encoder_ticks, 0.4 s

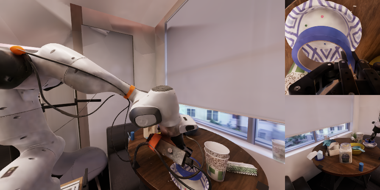R joints -5 -10 -17 -134 16 141 -49, 529 -174 85, 36 11 -93, -29 96 1, 12. Camera 216 -455 401, 43 90 -7, 90 -44 -2
1993,1938,1857,528,2230,3649,1496,12

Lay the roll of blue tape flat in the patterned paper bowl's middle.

1994,1961,1852,499,2260,3701,1460,0
